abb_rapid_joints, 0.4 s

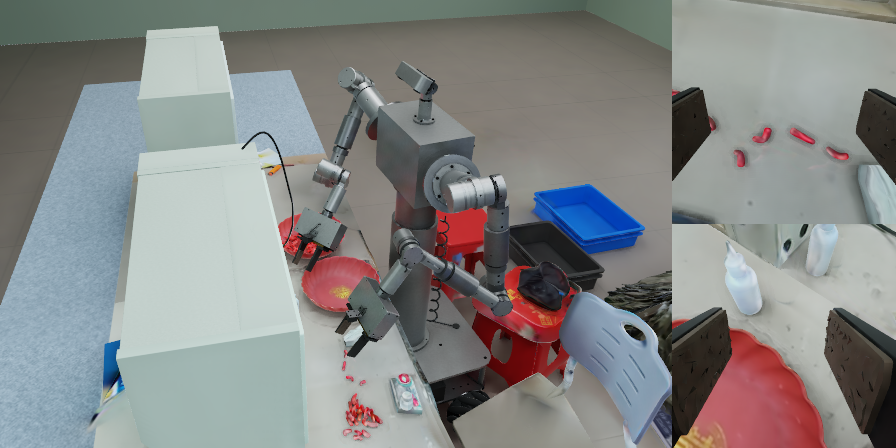R joints 132 -118 -117 -97 -4 88 27, 378 85 123, 60 35 -72, 50 -87 -1, 47. L joints 93 113 -86 -137 7 95 -11, 369 440 124, 57 -1 -82, 0 -100 1, 78. Camera 780 1471 1255, -28 -77 -56, -94 35 0
T_ROB_R: MoveAbsJ [132.0,-118.1,-117.2,-97.4,-4.4,87.7,27.5], vmax, fine, tool0;
T_ROB_R: g_MoveTo 46.9;
T_ROB_L: MoveAbsJ [93.1,112.9,-86.4,-136.9,7.3,94.7,-11.4], vmax, fine, tool0;
T_ROB_L: g_MoveTo 78.0;

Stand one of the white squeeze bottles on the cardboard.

T_ROB_R: MoveAbsJ [144.0,-121.9,-115.1,-80.6,-4.0,82.0,31.7], vmax, fine, tool0;
T_ROB_R: g_MoveTo 45.9;
